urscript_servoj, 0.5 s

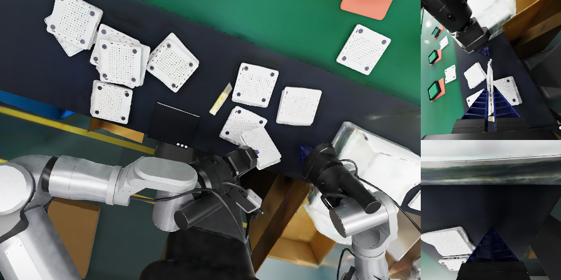R joints -11 -47 26 -115 -50 82 36, 244 -210 15, 0 15 -99, -100 -3 -1, 0. L joints -47 54 -67 -131 49 46 119, 237 -41 142, 6 -69 -72, -88 30 -36, 11. Camera 544 185 767, -43 -15 -89, 32 -95 0
servoj([-0.1865, -0.8224, 0.4622, -2.0002, -0.8687, 1.4237, 0.6219]) # right
rq_move(255) # right
servoj([-0.8200, 0.9388, -1.1694, -2.2782, 0.8548, 0.8012, 2.0743]) # left
rq_move(227) # left

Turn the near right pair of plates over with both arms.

servoj([-0.1865, -0.8188, 0.4661, -1.9963, -0.8661, 1.4226, 0.6199]) # right
servoj([-1.1210, 1.0166, -1.5396, -2.2883, 0.6098, 0.5297, 2.6996]) # left
rq_move(255) # left
